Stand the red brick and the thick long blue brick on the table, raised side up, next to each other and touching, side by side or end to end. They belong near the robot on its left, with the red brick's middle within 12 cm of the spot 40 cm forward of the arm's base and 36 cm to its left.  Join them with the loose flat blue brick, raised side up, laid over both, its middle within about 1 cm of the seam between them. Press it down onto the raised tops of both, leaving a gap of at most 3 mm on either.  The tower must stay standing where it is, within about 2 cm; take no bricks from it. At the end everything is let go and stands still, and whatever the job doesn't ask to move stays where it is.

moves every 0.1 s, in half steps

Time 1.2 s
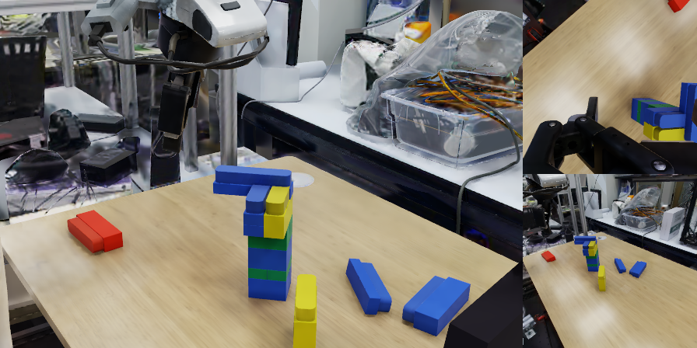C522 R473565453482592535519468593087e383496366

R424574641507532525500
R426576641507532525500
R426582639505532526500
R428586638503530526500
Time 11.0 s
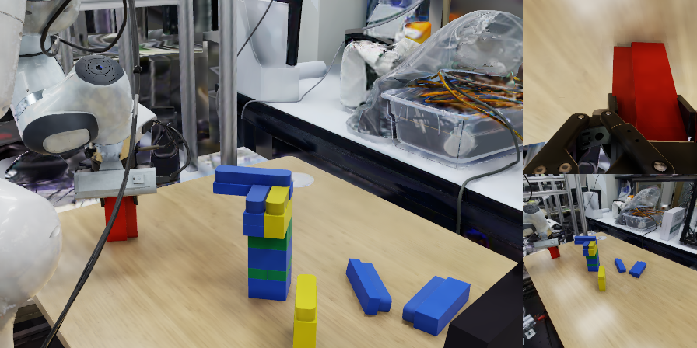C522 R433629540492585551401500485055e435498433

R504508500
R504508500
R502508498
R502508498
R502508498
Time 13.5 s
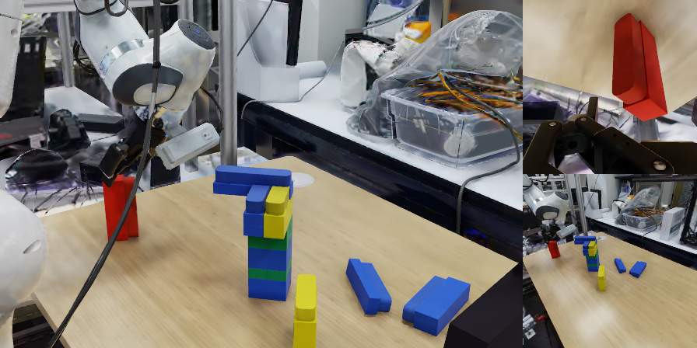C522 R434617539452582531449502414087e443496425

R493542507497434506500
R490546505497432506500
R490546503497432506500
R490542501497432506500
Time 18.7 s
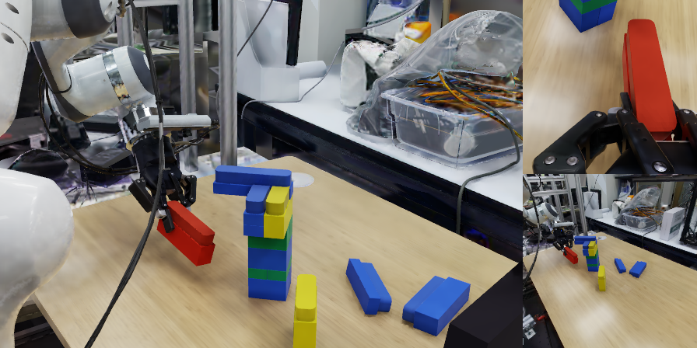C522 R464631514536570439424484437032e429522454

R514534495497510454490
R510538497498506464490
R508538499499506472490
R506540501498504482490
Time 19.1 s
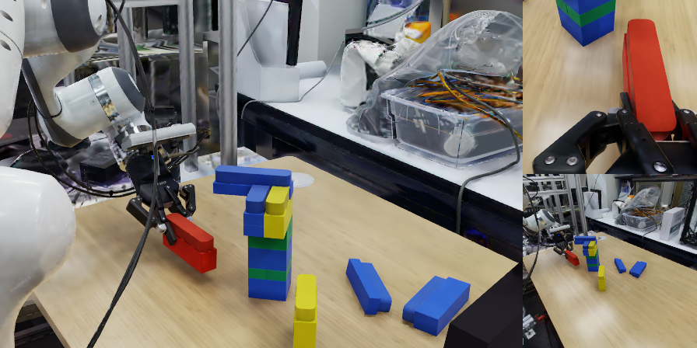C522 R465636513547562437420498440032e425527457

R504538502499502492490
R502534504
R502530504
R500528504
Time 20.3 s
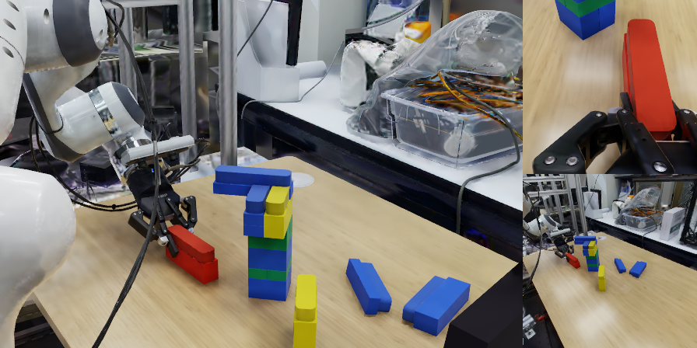C522 R466642513548560436420500440032e424532459

R498512504
R498508504
R498506504
R498506502
R498506502
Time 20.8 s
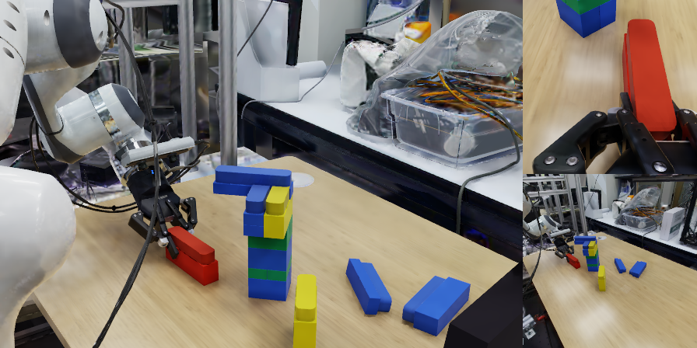C522 R466642513548560436420500440032e424533459

R498506502500500502521
R498506502500500502521
R498506502500500502521
R500502498500500500515
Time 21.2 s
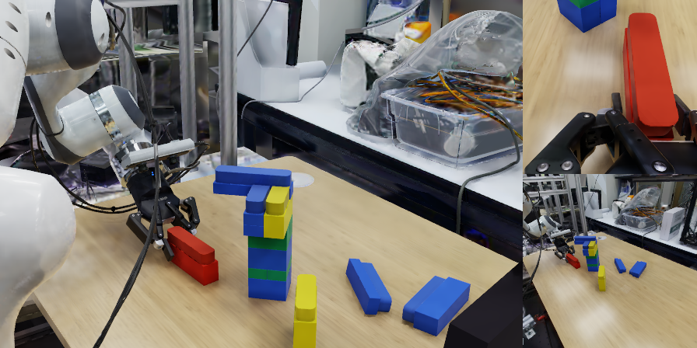C522 R466644513548561437420500440051e425533460

R498470502500500498506
R493440507
R494396505
R496360496
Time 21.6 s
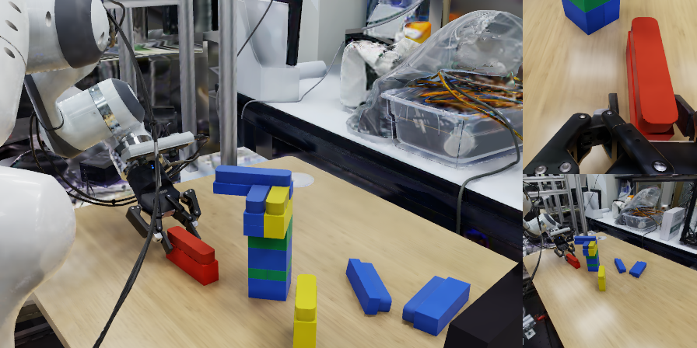C522 R466639516548562438420502440053e425531459

R510326479
R522308463
R542308443502502500500
R558314425508506499500
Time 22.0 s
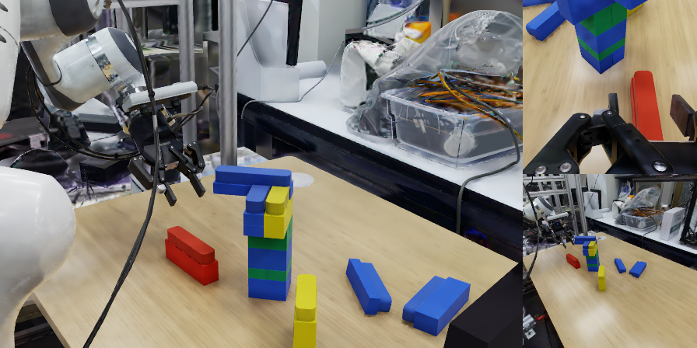C522 R470614516549563439420505441053e426519452

R579330407522512496500
R592342396531518493500
R605364388541522492509
R610382384549526491509
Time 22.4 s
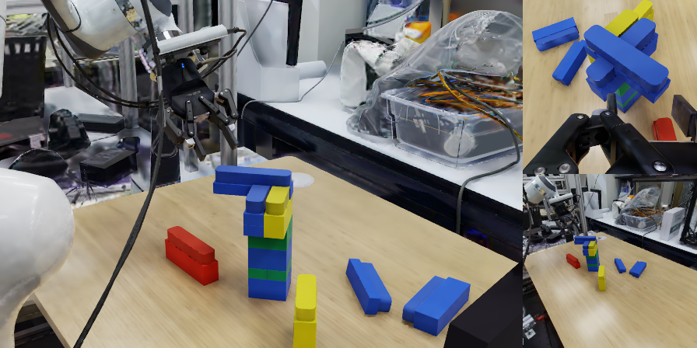C522 R486591508546570445415517451059e431502437

R618410381552528493513
R622430380554530494506
R626458382554530494512
R631478388552532497506
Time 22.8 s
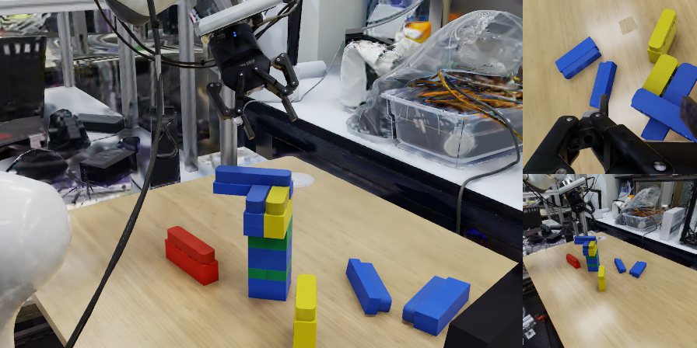C522 R509579495542581459410532472072e436490418

R630504394552534499513
R630524402552536500507
R625552410553538504511
R620570421553540508500
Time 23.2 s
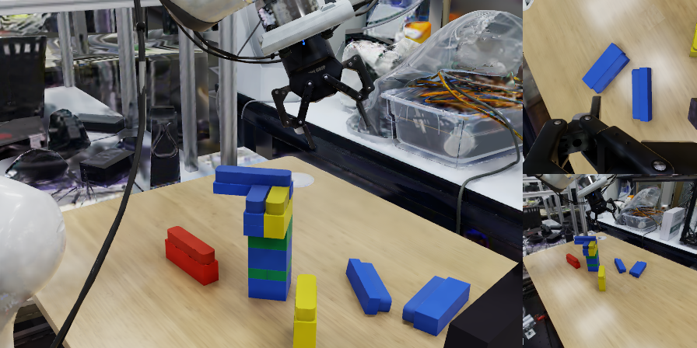C522 R534581483538589475408538497084e440487408

R613592432551540511505
R611604442552542513500
R604624457550542515500
R603636465548542517500
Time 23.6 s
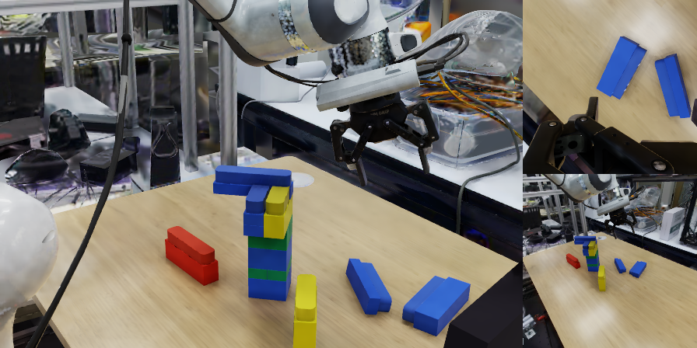C522 R552595474529595493409530527087e447489409

R594644476546544519500
R587646483544544519500
R570632497540540518500
R557616506536534518500
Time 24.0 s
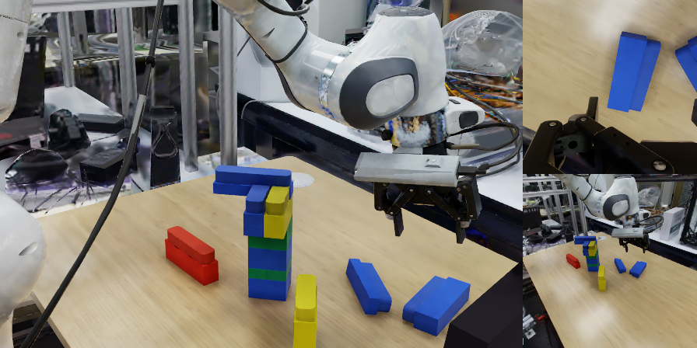C522 R565617470520598510416512553087e459497417

R542594514528526515500
R532576515521518512500
R520546514513510507500
R509520513508504503500
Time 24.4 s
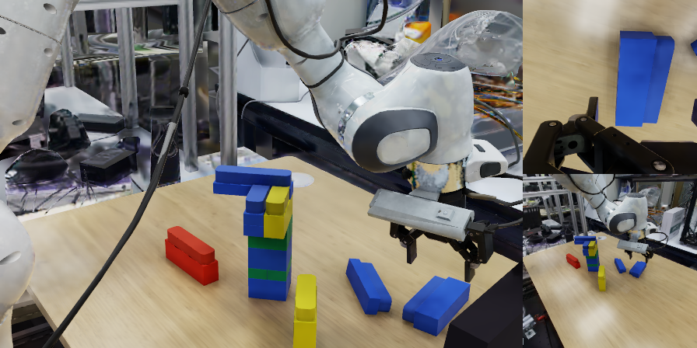C522 R569629471515597516422502562087e468504420

R503502512506502501500
R499494508
R498494504
R498496500
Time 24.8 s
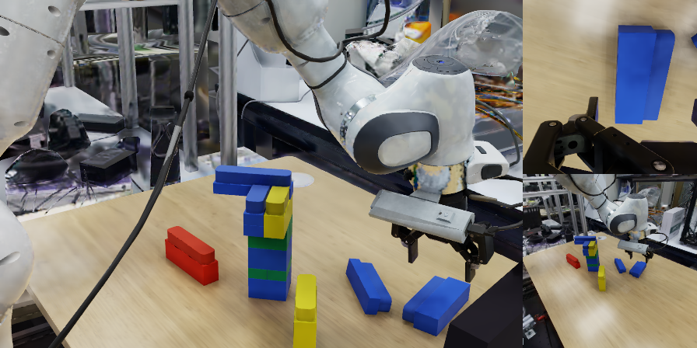C522 R570629472515597518422501563087e469505420

R498496498
R498496498
R496498498
R496498498
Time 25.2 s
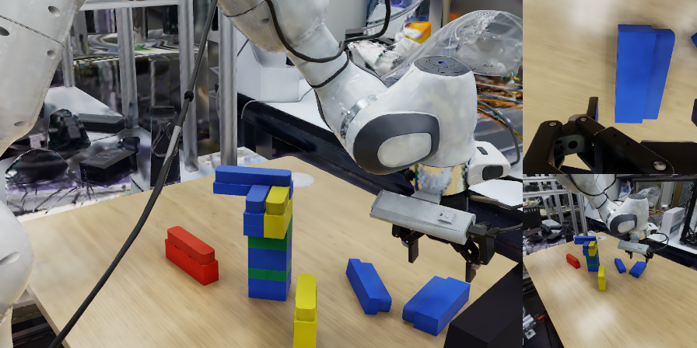C522 R570629472515597519422500563087e469505420

R496498498
R496498498
R496498498
R496498498
R496498498
R496498498
R496498498
R496498498
R496500498
R496500498
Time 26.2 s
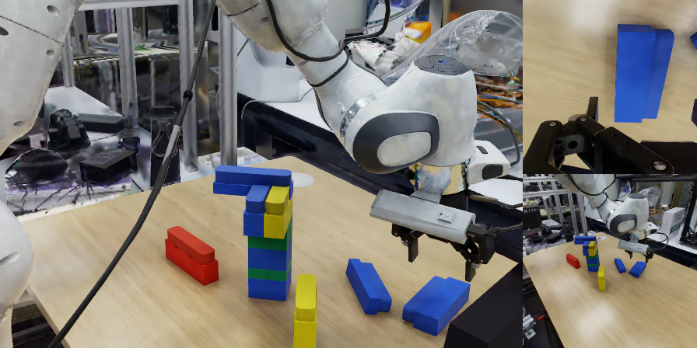C522 R570629472515597519422500563087e468505420

hold
hold
hold
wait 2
R494522497
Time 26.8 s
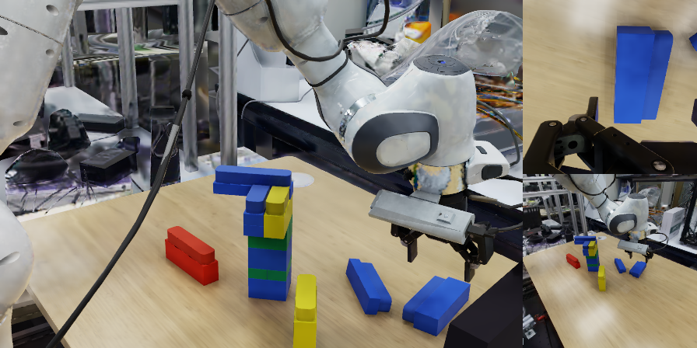C522 R569629472515597519422500563087e468504420

R487542493
R489562495
R498576498
R510576501
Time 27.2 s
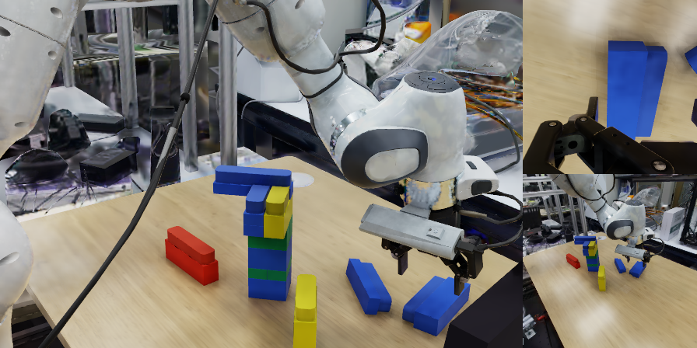C522 R566635472514597519422499562087e469506421

R517570504
R521558506
R525546507
R527534509
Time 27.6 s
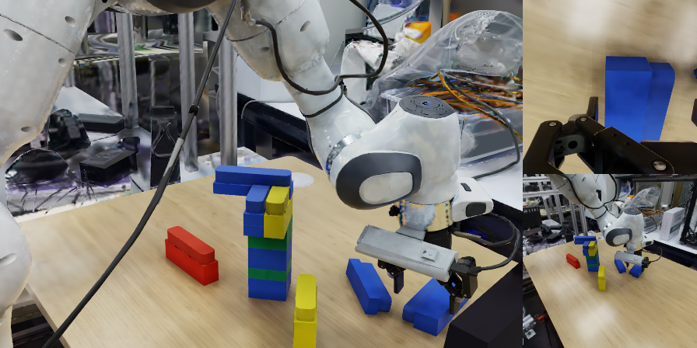C522 R565643471514597518422500562087e472509423

R527528511
R527522509
R525518509
R523514508502502498460
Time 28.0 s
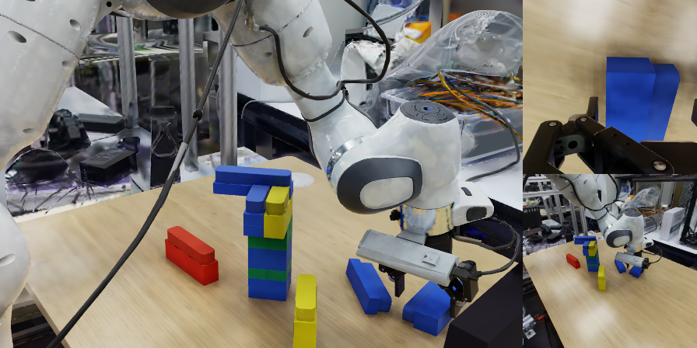C522 R566644471514597518422500562086e473510423

R523514508502502498460
R523514508502502498460
R521514506502500498460
R515512504500500500460
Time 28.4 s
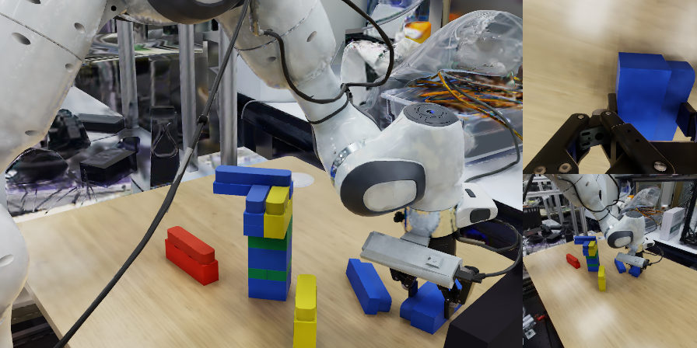C522 R568645472515597519422500563055e474511424

R508508501500500500460
R500484498500500500460
R492460497500500502460
R485442494507510505490
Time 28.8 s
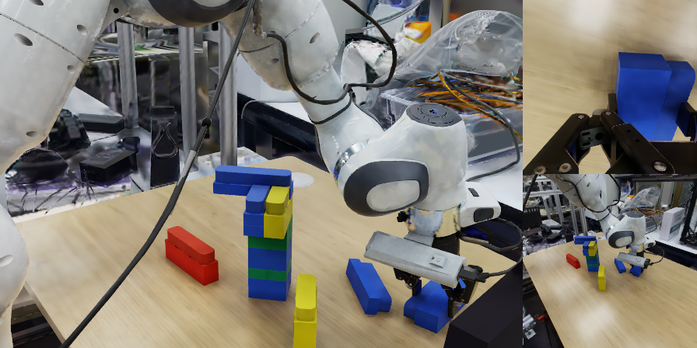C522 R569644473516597520422500563055e474512423

R477424488513520509490
R466422483522532516490
R454424479527540523490
R443434476531546529490
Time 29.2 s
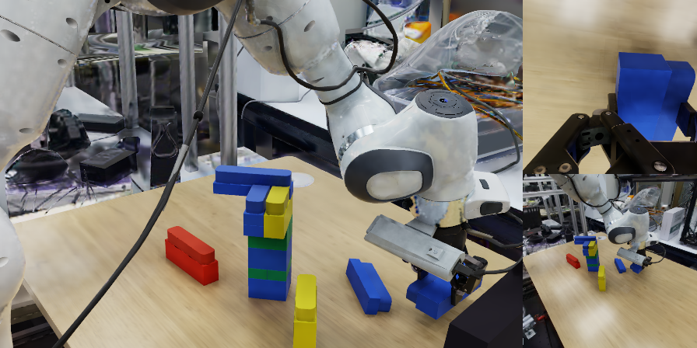C522 R570637472515595528433489573055e473508420

R439440474532548533490
R437444473532550535490
R435446473532548537490
R431448473532548539490
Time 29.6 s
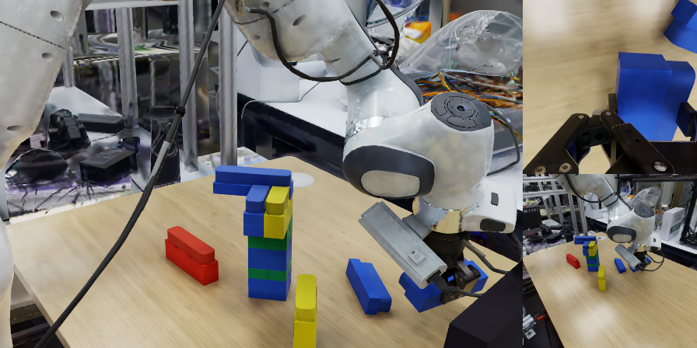C522 R566632469510591540456468584055e472503413

R429450473532546541490
R429450471533546543490
R429452471531546545490
R429452471531544545490
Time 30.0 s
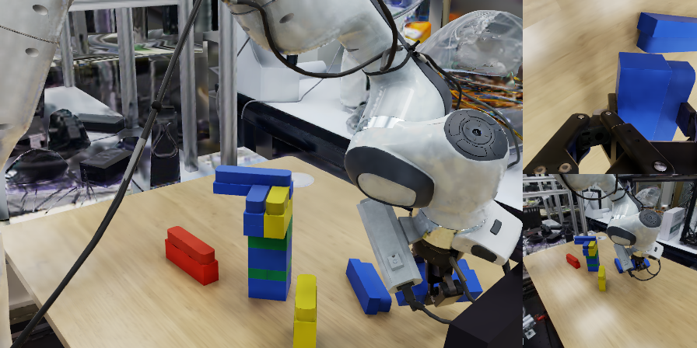C522 R561629465505585553484448584055e471500408

R427454472529542547490
R427456472529542549490
R426458470528540551490
R428460469528540553490
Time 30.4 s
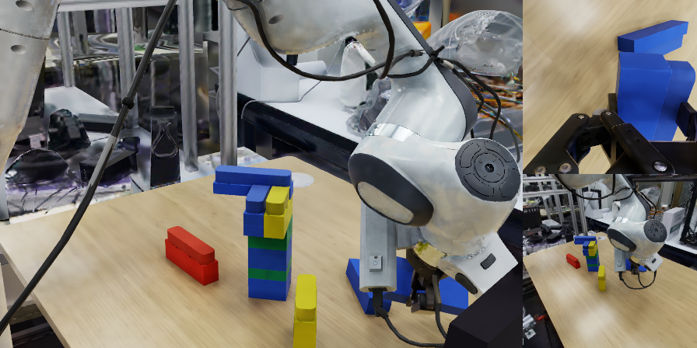C522 R556627461499577564515436576055e470498403

R430460469528538553490
R432462469526536556490
R432464469526536558490
R437464471524534560490
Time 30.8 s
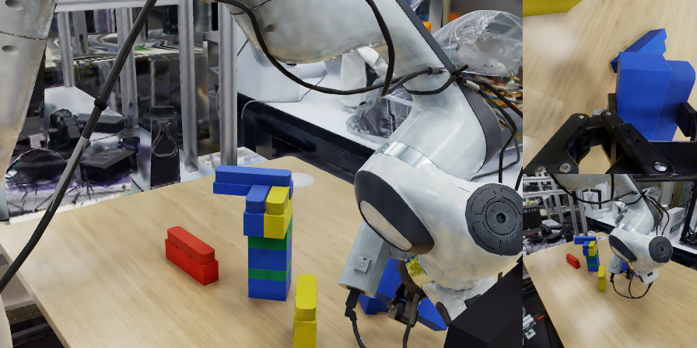C522 R550625456494567574544435562055e470497399

R439466470524532560490
R441468474523530562490
R445474476523528564490
R449480477523526566490
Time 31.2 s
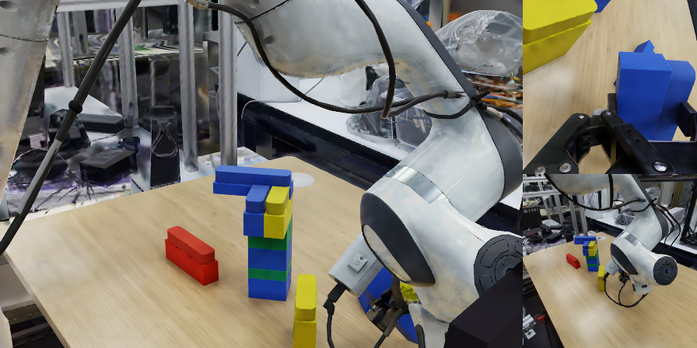C522 R545623452489555583569444546055e472498395

R454484479521526566490
R458488482521524568490
R462488484521520568490
R466490487520518570490
